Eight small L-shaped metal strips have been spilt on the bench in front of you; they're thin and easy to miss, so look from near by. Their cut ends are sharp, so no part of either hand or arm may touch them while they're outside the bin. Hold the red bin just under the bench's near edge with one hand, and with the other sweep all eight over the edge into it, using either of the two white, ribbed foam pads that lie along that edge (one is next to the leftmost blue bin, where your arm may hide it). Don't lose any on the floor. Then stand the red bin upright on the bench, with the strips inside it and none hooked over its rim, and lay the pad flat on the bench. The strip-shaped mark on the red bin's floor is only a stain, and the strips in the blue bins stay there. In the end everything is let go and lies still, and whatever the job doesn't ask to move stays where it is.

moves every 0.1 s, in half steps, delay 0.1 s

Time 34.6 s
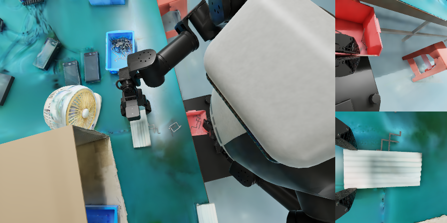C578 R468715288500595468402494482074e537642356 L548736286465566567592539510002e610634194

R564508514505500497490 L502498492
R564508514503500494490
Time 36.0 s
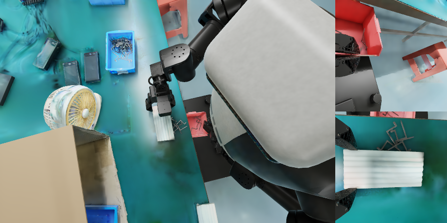C578 R493715294499596473402494483074e557636365 L548736285465565567592539510002e610634193

R553506510503498494490
R553506508
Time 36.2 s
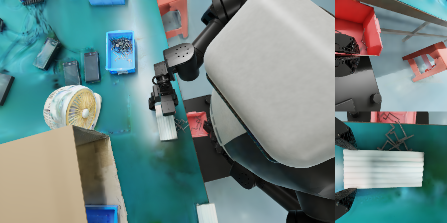C578 R497715296499597474402494482074e559634366 L548736285465565567592539510002e610634193

R553506508
R553506510503500494490
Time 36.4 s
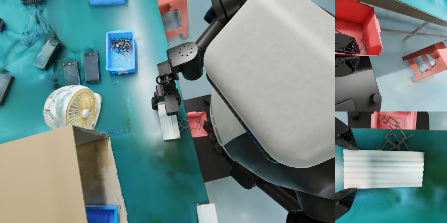C578 R500715296498597474402494482074e562633367 L548736285465565567592539510002e610634193

R553506512503500494490
R555506509501498494490
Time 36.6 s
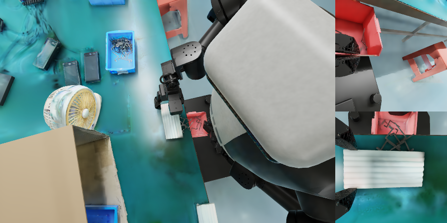C578 R502715297498597475402494483074e563631368 L548736285465565567592539510002e610634193

R555506509501498494490
R553504510503500494490
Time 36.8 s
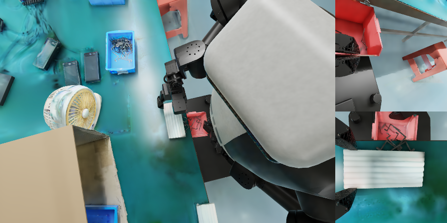C578 R505715298498597475402493482074e566630369 L548736285465565567592539510002e610634193

R553500510503500493490
R536482513501498494490
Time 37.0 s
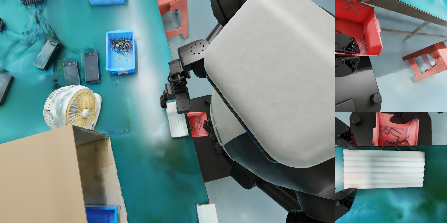C578 R509715299498597476402494483074e568628370 L548736285465565567592539510002e610634193

R518464514
R472468509
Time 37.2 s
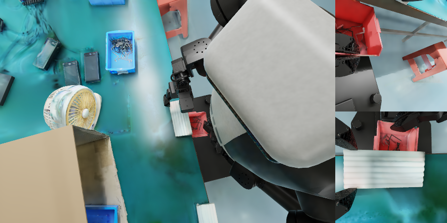C578 R512712301500597477402496482074e568626372 L548736285465565567592539510002e610634193

R441480499
R431488497
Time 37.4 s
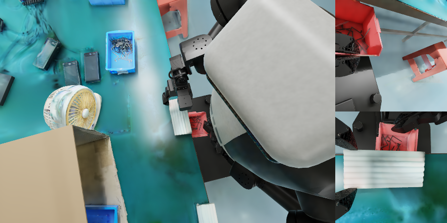C578 R507710301501597477402497481074e565628372 L548736285465565567592539510002e610634193

R430490495
R428492492
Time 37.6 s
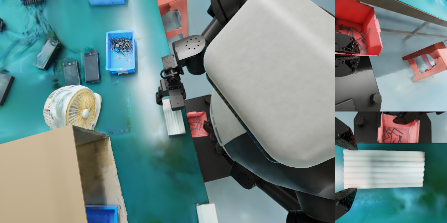C578 R502709301501597477402496481074e562630371 L548736285465565567592539510002e610634193

R426492494
R450492494
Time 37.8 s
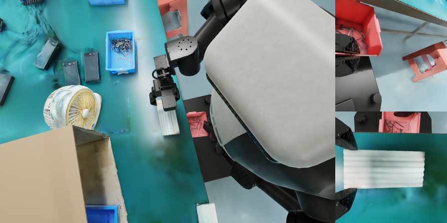C578 R495709300501597477402496482074e557632369 L548736285465565567592539510002e610634193

R460494494
R465496493
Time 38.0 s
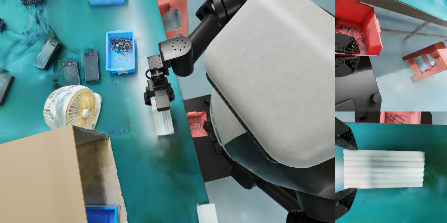C578 R490709300500597477402496482074e553634368 L548736285465565567592539510002e610634193

R464494495
R472494497
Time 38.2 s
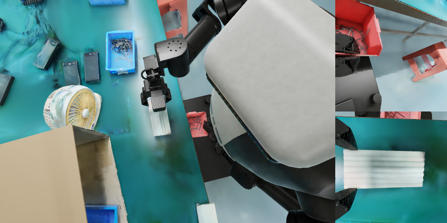C578 R486708300500597477402496482074e550635367 L548736285465565567592539510002e610634193

R476496495
R483496495
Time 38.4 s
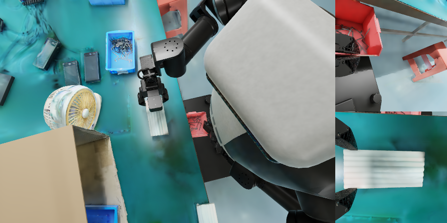C578 R484708300500597477402496482074e549636366 L548736285465565567592539510002e610634193

R487496495
R491498496
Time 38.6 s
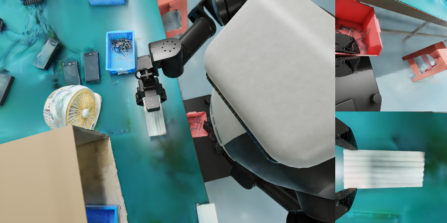C578 R482708299500597477402496482074e547636366 L548736285465565567592539510002e610634193

R491498496
R491496496e481498504
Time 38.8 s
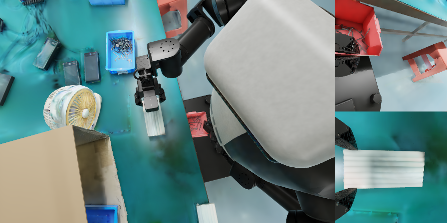C578 R481708299500597477402496482074e546636366 L548736285465565567592539510002e610634193

R491496496e481498504
R494498499
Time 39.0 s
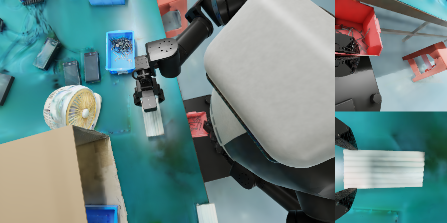C578 R480708299500597477402496482074e545636366 L548736285465565567592539510002e610634193

hold
hold
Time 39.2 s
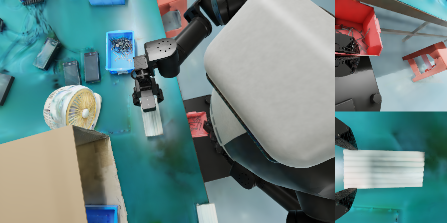C578 R479708299500597477402496482074e544636366 L548736285465565567592539510002e610634193

R503498496
R503498496
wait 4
R500504500 L517502477
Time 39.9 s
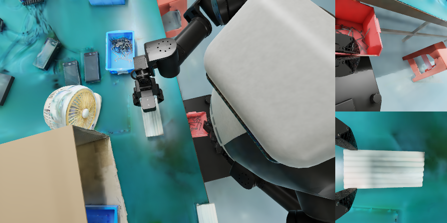C578 R480707299500597477402496482074e544636366 L548736285465565567592539510002e610634192

R500506500500500498490 L536504452500502500499
R500510500 L547508436498506498498
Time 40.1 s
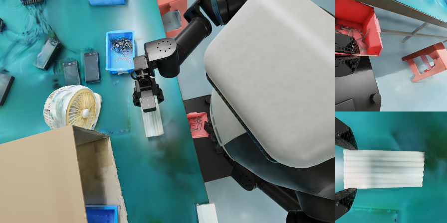C578 R480708299501597477402497482074e544636366 L551736281465565568592539510002e611632189

R500506500 L530506459
R500506500498500498490 L526504460
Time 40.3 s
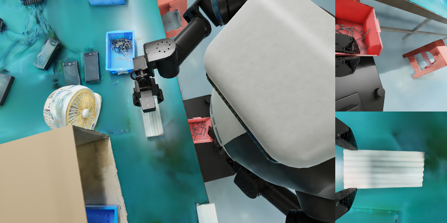C578 R480708299501597477402497482074e544636366 L554737277467565568592538508002e611631187

R500508500 L536500452500502500499
R496510501 L547506434498506500498
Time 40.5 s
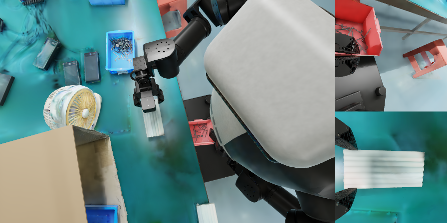C578 R480709299502597476402498481074e544637366 L556736273467565568592539508002e611629184

R498506500 L531506457
R498506500500502498490 L530498459
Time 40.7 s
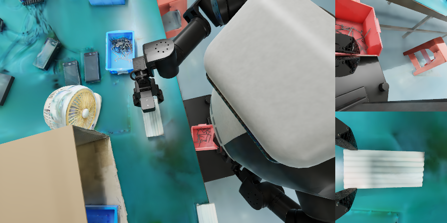C578 R480710299502597476402498481074e544637366 L561737266468565569592539506002e612626179

R500510500 L536484452500502500499
R500510500 L536488450
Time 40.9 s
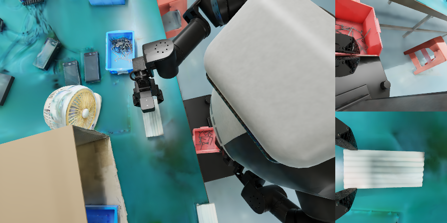C578 R480711299503597476402499482074e543637365 L565735262468565569592539506002e612624176

R500510500498500498490e491498504 L523468464
R500510498e491498504 L515442474500502500498
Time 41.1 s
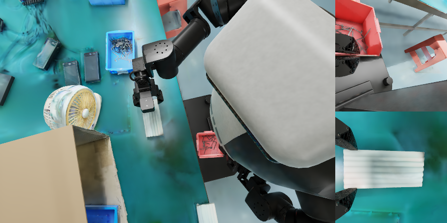C578 R480711298504597475402499482074e543637365 L567733258469565569592539505003e613619172

R497510504 L512446480
R502510502500500498490 L507444485
